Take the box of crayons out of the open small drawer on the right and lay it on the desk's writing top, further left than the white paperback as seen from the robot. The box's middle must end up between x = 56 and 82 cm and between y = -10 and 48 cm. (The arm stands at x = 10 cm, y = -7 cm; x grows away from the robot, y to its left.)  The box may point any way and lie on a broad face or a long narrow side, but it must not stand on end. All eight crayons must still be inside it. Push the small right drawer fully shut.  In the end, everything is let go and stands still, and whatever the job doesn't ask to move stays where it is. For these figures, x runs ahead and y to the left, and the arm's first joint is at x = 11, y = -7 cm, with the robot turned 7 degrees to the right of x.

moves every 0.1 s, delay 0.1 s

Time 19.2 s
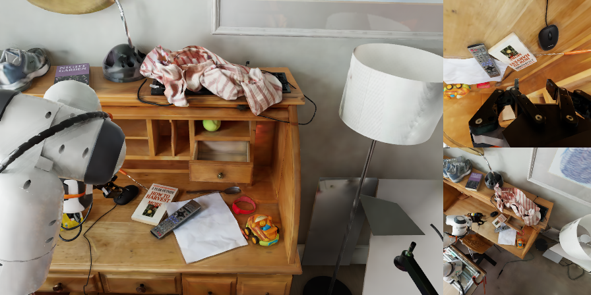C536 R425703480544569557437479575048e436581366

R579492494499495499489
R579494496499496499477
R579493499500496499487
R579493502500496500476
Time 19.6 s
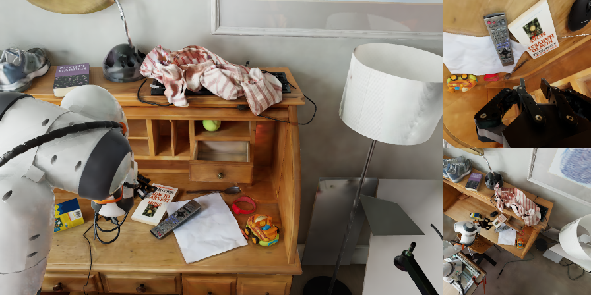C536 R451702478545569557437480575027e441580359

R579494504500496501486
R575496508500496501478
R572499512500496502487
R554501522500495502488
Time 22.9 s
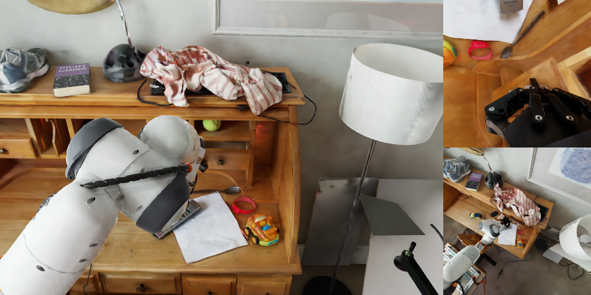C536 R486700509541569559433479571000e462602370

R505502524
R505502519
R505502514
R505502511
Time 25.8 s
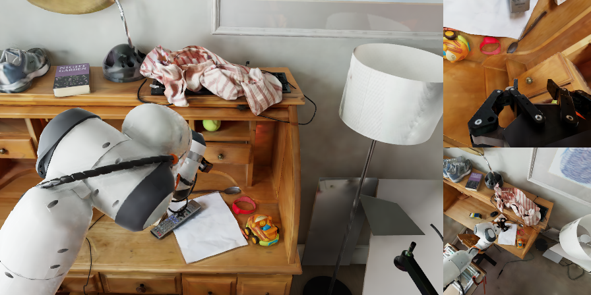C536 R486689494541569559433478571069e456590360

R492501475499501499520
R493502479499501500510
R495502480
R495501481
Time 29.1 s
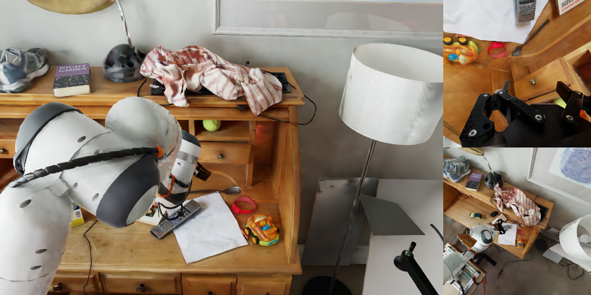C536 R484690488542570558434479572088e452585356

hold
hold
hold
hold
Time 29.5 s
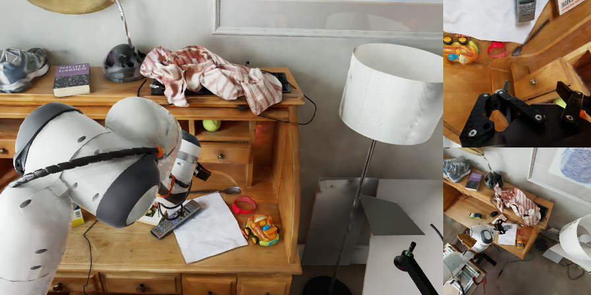C536 R484690488542570558434479572088e452585356

hold
hold
hold
hold
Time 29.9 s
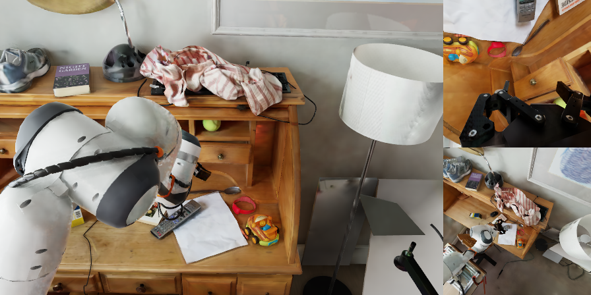C536 R484690488542570558434479572088e452585356

done
